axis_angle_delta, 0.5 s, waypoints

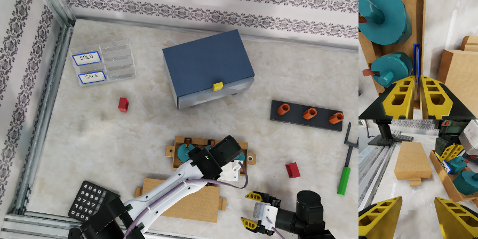R 162 -125 51, 14 86 -48, 99 -12 8, 58. L 264 8 55, 5 -12 -99, -100 -4 -5, 7. Camera 188 83 946, 24 3 -97, 13 -99 0

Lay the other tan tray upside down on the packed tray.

right position: 0.0 0.0 0.0; rotation: -0.99 0.02 0.14 0.1; gripper: 5.7
left position: 1.6 4.6 6.6; rotation: 0.52 -0.66 0.55 0.7; gripper: 6.2
